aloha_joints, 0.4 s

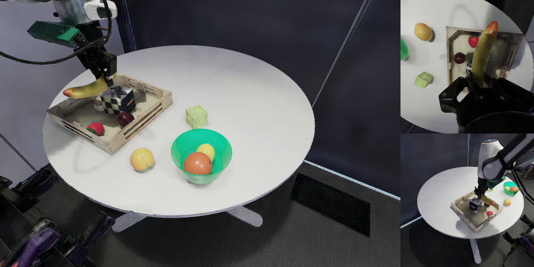R joints 12 21 -1 -125 0 147 7, 553 105 144, 1 -1 -100, -9 100 -1, 35. Camera 243 -423 463, 61 37 -71, 53 -85 1
[0.204, 0.362, -0.017, -2.184, 0.001, 2.559, 0.121, 0.40]

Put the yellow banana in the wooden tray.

[0.261, 0.509, -0.005, -1.964, -0.006, 2.478, 0.199, 0.00]
